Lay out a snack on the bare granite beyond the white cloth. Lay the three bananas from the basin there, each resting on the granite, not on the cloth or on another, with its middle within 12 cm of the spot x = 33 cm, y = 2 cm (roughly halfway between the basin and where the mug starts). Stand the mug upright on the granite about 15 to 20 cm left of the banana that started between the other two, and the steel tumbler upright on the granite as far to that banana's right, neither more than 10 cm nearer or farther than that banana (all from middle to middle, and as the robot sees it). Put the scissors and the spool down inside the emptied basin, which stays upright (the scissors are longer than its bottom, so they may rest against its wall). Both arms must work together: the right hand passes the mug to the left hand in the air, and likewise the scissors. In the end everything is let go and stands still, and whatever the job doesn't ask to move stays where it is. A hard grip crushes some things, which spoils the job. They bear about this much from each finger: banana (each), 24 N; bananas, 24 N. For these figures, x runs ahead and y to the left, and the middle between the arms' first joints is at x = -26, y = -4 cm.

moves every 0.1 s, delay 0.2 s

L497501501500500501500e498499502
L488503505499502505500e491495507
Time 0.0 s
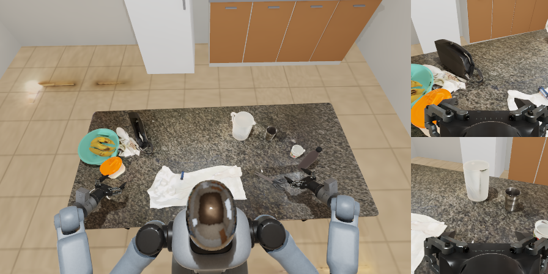C559 R608763352463558573591504542103e609733212 L385762346528558576594502465104e395731205

L477507510498503510500e481489514
L466509516497505514500e474485522
L457511521495507518500e468481530
L451511528495508521500e464478539
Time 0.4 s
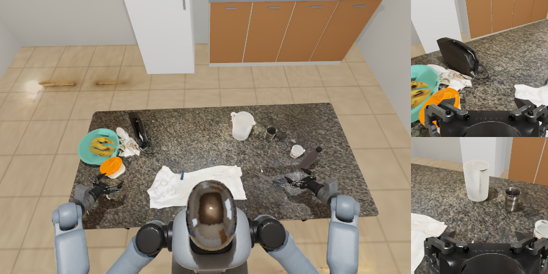C559 R608763352463558573591504542103e609733212 L377765350523564573591513460104e388727211

L448511534494510523500e464477546
L447512540492512525500e464477556
L449512547492514526500e467478564
L454513551491515526500e473481569
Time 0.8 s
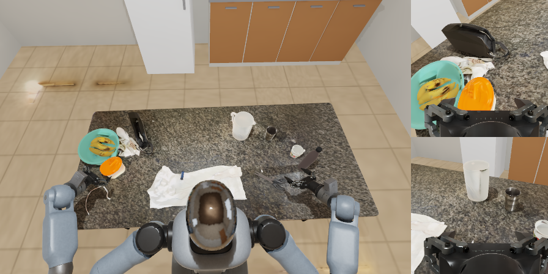C559 R608763352463558573591504542103e609733212 L359769361512575565577535446104e375720226

L459515554490516526500e479485575
L466516558489517525500e486489579
L473519558488516524500e494494580
L481520557488516522500e502499578
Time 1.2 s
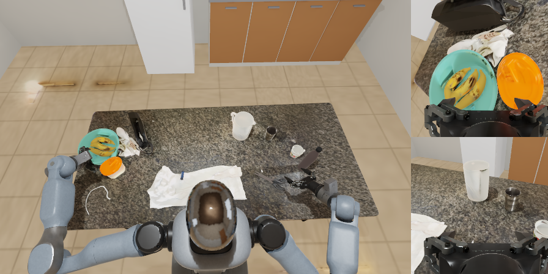C559 R608763352463558573591504542103e609733212 L340775383494585552543549424104e363713255

L489522553488515521500e508504574
L494523548488514519500e514508569
L501525541487513517500e518511562
L503523535489510515500e521512554
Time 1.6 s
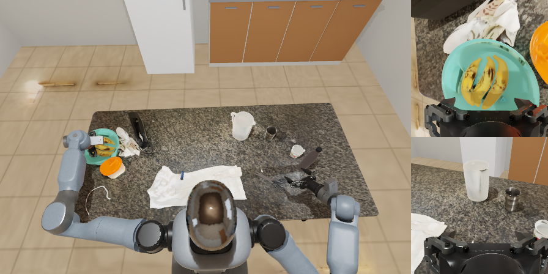C559 R608763352463558573591504542103e609733212 L333783406475589539506541409104e363713287

L506522528490509512500e520512544
L506518521492507510500e518511535
L505513514494504507500e514509524
L503508507496502504500e509505514
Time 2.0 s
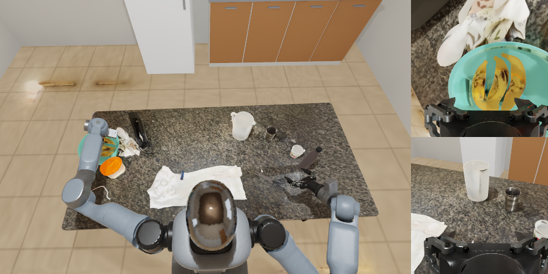C559 R608763352463558573591504542103e609733212 L335791420462588529483524405104e370717308

L500504502e503502505
L498501499
L498501499
L499501499
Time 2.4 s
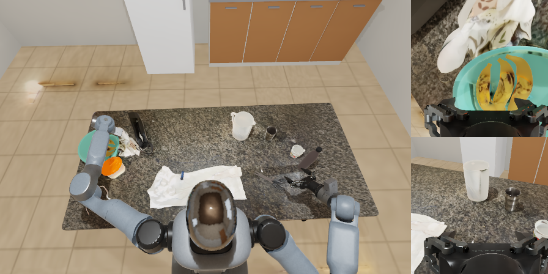C559 R608763352463558573591504542103e609733212 L336794424459587526479519404104e373719314

hold
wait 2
L497505501501500499494
L494509503502500499494
L492511503502500499488
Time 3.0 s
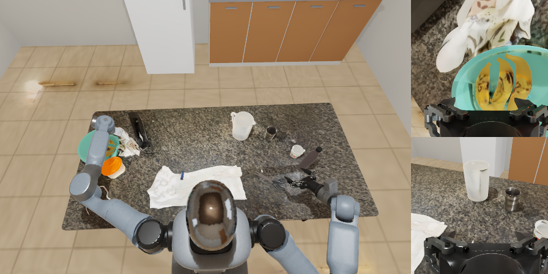C559 R608763352463558573591504542103e609733212 L336794424459587526479519404104e373719314

L493510503502500499488e501495502
L493510504502499499488e501493503
L491508504502499500488
L494508506502500500488
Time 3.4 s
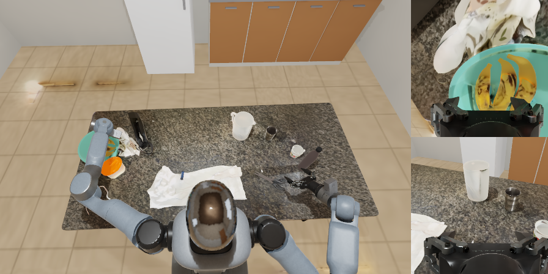C559 R608763352463558573591504542103e609733212 L333799424460587529479522405090e373719314

L495511505502500500488
L495512504502500499488
L494512504501499499488e504496506
L495511504500499500488e506495509
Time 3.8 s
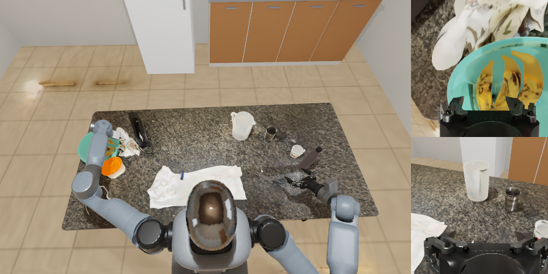C559 R608763352463558573591504542103e609733212 L330803426460586531480525405075e374719316

L494508506500500501488
L494508506501500500488
L494511504501500500488
L495512504500500500488
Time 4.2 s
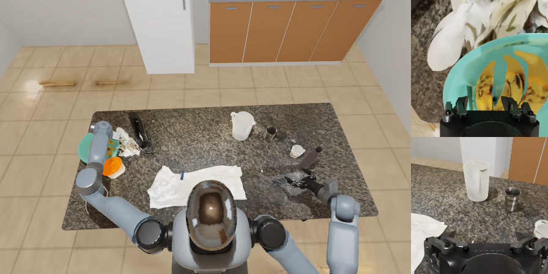C559 R608763352463558573591504542103e609733212 L327808428460586532480526405057e376719319

L496512505500500499490e509500512
L495511505500500499494e510499512
L491508504
L495503504501499501488
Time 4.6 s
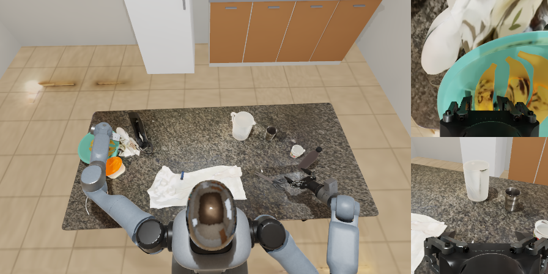C559 R608763352463558573591504542103e609733212 L326813430461586532480525405045e378721322

L499502501500499500494
L501500501500500500488
L501500501500500500488
L501500501500500500488
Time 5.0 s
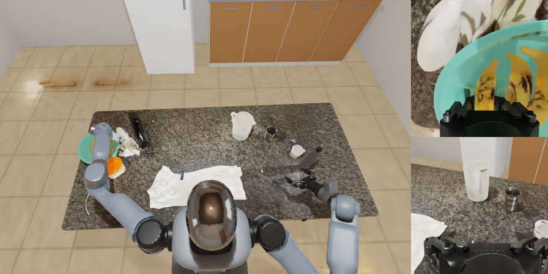C559 R608763352463558573591504542103e609733212 L324814430460586532480525405035e380721325

L501499501500500500488e501492502
L501494501500500500494e500488501
L500488500500501500494
L501484502501500499494
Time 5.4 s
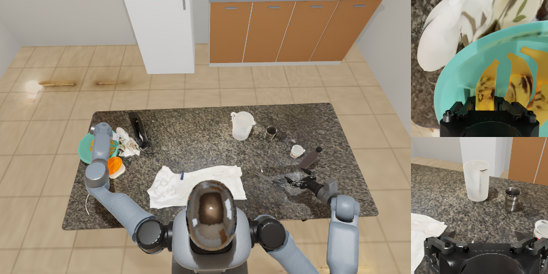C559 R608763352463558573591504542103e609733212 L324814430460586531480525405032e380720325

L498483500501499500504
L499490501
L500496501
hold
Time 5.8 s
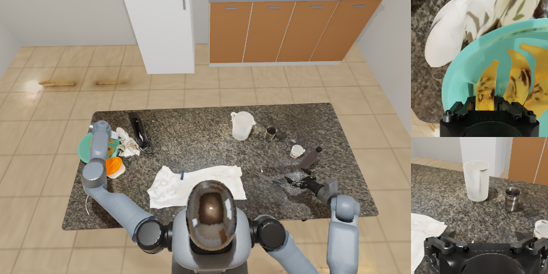C559 R608763352463558573591504542103e609733212 L325809430460586532480525405032e379717324

hold
L498498500
L498498500
hold
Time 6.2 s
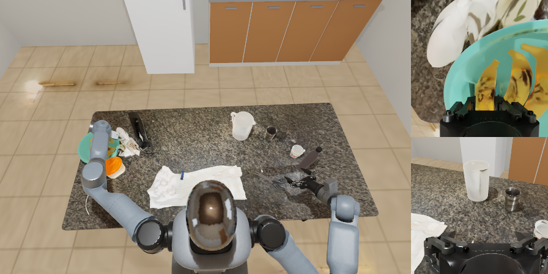C559 R608763352463558573591504542103e609733212 L325809431460586532480525405032e379717324

hold
hold
hold
L499485501501500499500e497495496
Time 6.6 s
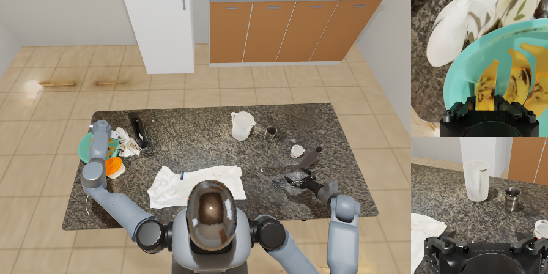C559 R608763352463558573591504542103e609733212 L325809431460586532480525405032e379716323

L499447503503500497500e488483486
L496402504506501495500e480472474
L494374501510502496500e478469466
L492379493510502498500e480475465
L496418492507502500500e487486476
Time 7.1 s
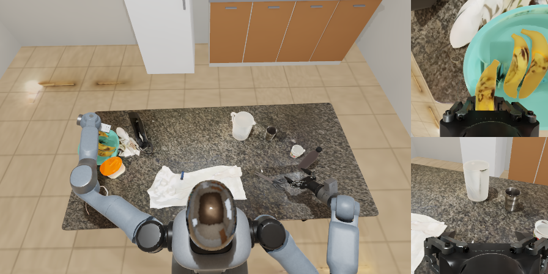C559 R608763352463558573591504542103e609733212 L322782430463586536481531407032e374709317

L502466498504502500500e495495490
L505495500
L502501500
hold
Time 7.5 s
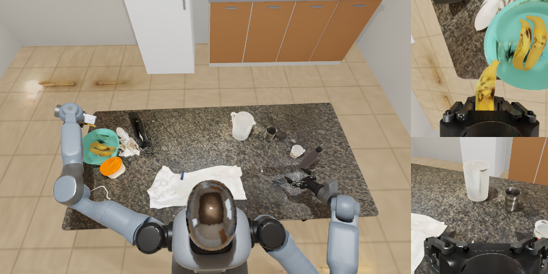C559 R608763352463558573591504542103e609733212 L320754427465583544480539410032e370703308

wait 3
L519504512499504502500e504500507
L568514541498516506500e513501523
L642532570496533511500e526503542
L611525549497525507500e520502531
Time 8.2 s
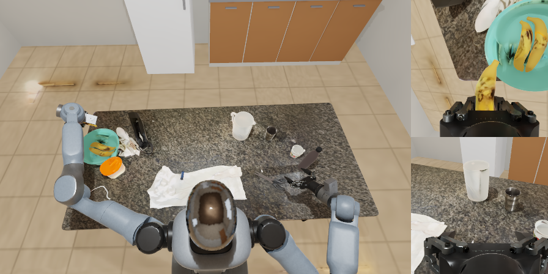C559 R608763352463558573591504542103e609733212 L325755431465582545475538411032e371704310

L645540538497531507500e526506535
L703565524496544509500e540512545
L676556514495537505500e535510539
L684559478495539502500e538513535
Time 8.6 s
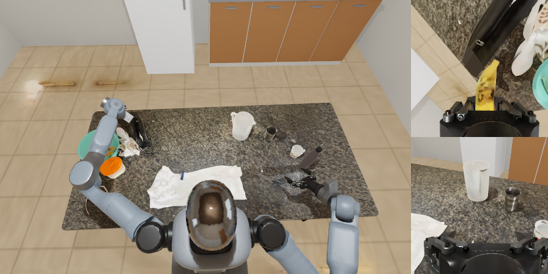C559 R608763352463558573591504542103e609733212 L380769454476580555435529430032e379705324

L593536482498521503500e520509517
L670560444494536500500e541516530
L604533461498523500500e525510517
L631546428494530499500e534514521
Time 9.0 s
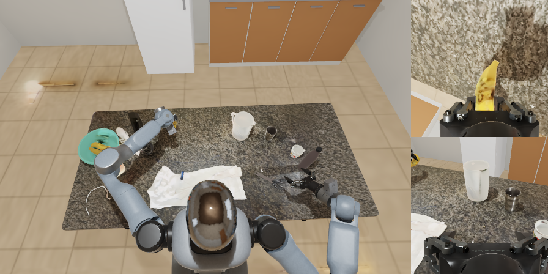C559 R608763352463558573591504542103e609733212 L448791452502583556408523469032e394710339

L625542417495531498500e536515519
L593531433495523497500e527511514
L540514463498511499500e511506505
L508503493e503502501
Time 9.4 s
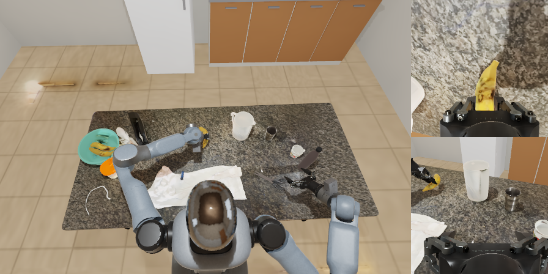C559 R608763352463558573591504542103e609733212 L505809422528586542404526511032e407715348

L509502492
L502501499
hold
hold
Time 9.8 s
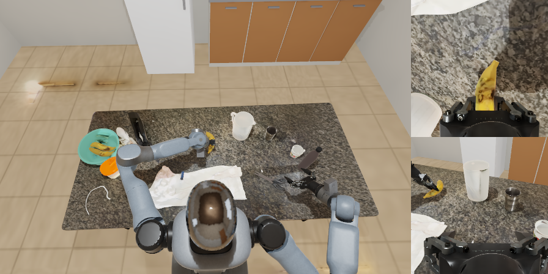C559 R608763352463558573591504542103e609733212 L507809421529586542404525513032e409716349

L500506500
L500512500
L500516499
L501515500
L501508500500500500518e505494503
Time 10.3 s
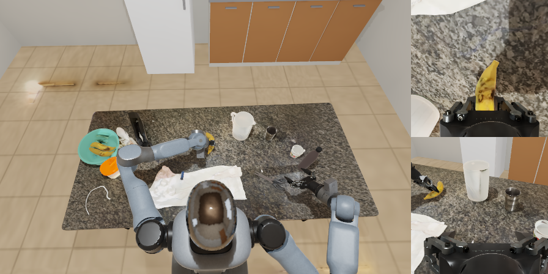C559 R608763352463558573591504542103e609733212 L506813421528586542404525513032e410717349

L501502500500500500518e505489503
L499500500500500500514
L500500500
L500494500
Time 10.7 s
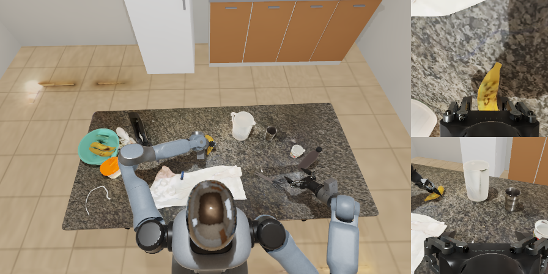C559 R608763352463558573591504542103e609733212 L507815421529586542404526513049e411716350

L500488500
L500484501e500486501
L500484501e500486501
L500485501
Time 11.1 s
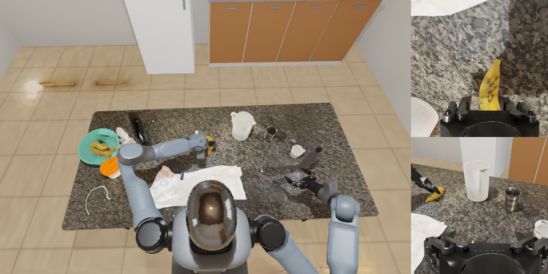C559 R608763352463558573591504542103e609733212 L507813421529586542404526512049e410715350

L500486499
L500490500
L500496500
hold
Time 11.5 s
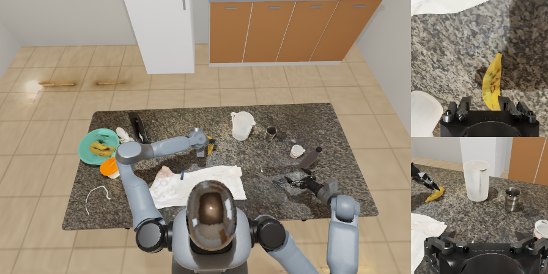C559 R608763352463558573591504542103e609733212 L507807421529586543404526513049e410711349

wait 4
L482495515501496502500e496497498
L433481550503486505500e482491491
L366460587506473509500e464484481
L400468563505479506500e474489485
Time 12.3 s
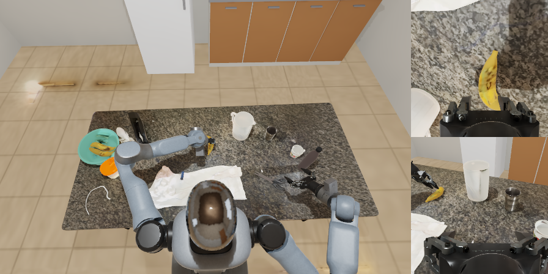C559 R608763352463558573591504542103e609733212 L500805425525586544403524509049e408709348

L374458557505475505500e470488480
L313441551503465507500e459484469
L347449541504471505500e466487474
L356452513504473503500e471490473
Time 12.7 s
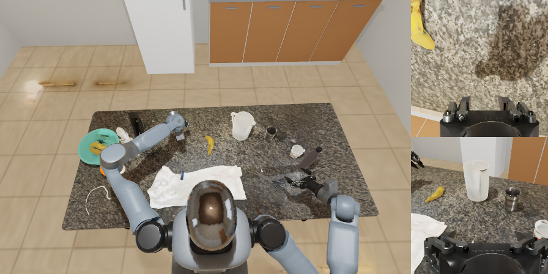C559 R608763352463558573591504542103e609733212 L446790448498585552404513474049e396704340

L339451489501470503500e469491468
L368459491502475501500e475494473
L409473483501482499500e484496481
L443482483500488499500e490497487
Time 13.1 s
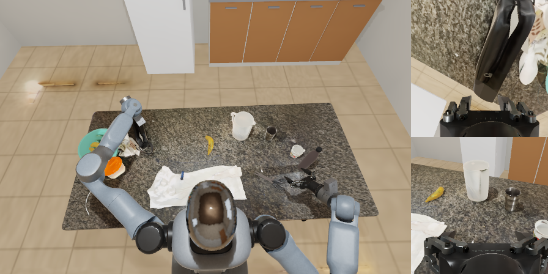C559 R608763352463558573591504542103e609733212 L378769450470583548424509436049e382700327

L453485488501491500500e491498489
L490497498
L506499503
L502500502
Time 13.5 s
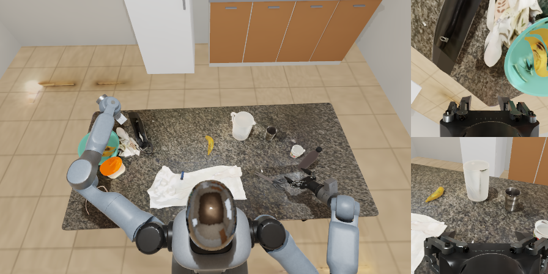C559 R608763352463558573591504542103e609733212 L356763443464583543434510425049e378699321

hold
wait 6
L481531487497493497500e497509498
L439595453491479491500e491526493
L445581456492483494500e492522492
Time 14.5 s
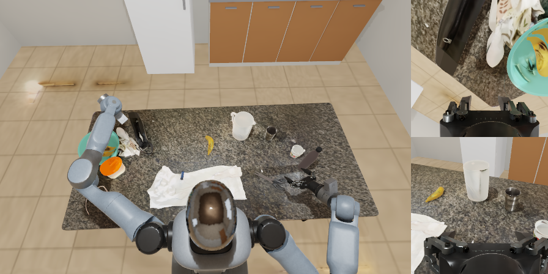C559 R608763352463558573591504542103e609733212 L356766443465584542436511424049e377701321

L424588433491478497500e489525487
L441575442494478495500e493523491
L453552451493486499500e495516493
L485507489499496500500
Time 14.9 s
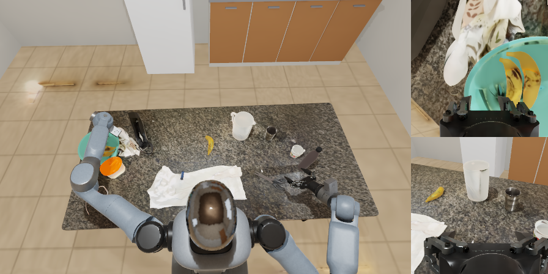C559 R608763352463558573591504542103e609733212 L335799423465590524459508409049e375708319

L505497505
L502499502
hold
hold
